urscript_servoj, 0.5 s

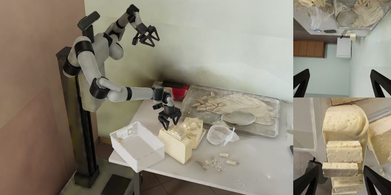R joints -58 37 -66 -92 -37 -15 -72, 485 -95 179, 13 -6 -99, 46 89 0, 65. L joints 46 75 124 -137 19 -68 -81, 274 254 478, 78 -1 -63, -1 100 -3, 89. Camera 849 -1448 1317, -29 77 -56, 94 35 0
servoj([-1.0199, 0.6460, -1.1452, -1.5973, -0.6443, -0.2596, -1.2581]) # right
rq_move(71) # right
servoj([0.8055, 1.3005, 2.1605, -2.3953, 0.3244, -1.1810, -1.4182]) # left
rq_move(2) # left

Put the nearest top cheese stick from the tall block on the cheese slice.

servoj([-1.0171, 0.6492, -1.1565, -1.6044, -0.6499, -0.2327, -1.2503]) # right
rq_move(85) # right
